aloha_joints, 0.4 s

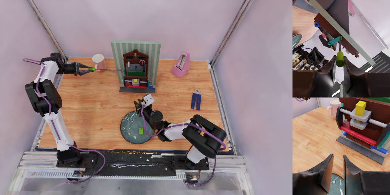R joints 53 92 25 68 18 1, 297 -9 157, 83 56 1, 56 -83 -1, 19. L joints 17 130 113 -58 69 -56, 478 270 206, 35 -87 -35, 70 -1 72, 15. Camera -120 -49 917, 50 -1 -86, 1 -100 2
[0.290, 2.270, 1.973, -1.012, 1.210, -0.970, 0.17, 0.920, 1.605, 0.439, 1.186, 0.318, 0.013, 0.22]

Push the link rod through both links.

[0.289, 2.295, 2.010, -1.079, 1.214, -0.921, 0.00, 0.920, 1.605, 0.439, 1.186, 0.318, 0.013, 0.23]
